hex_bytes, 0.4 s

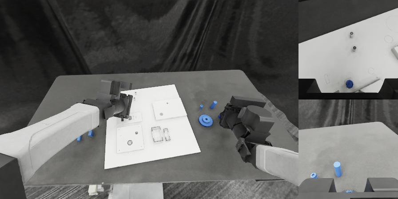R 323 503 289, 16 41 90, 98 0 -18, 12. L -126 516 316, 17 76 63, 97 -1 -25, 37. Camera 544, -2 79 61, 100 2 0

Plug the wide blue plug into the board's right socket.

A0F6817808948077C0FFF87475F5D088A7E077880E
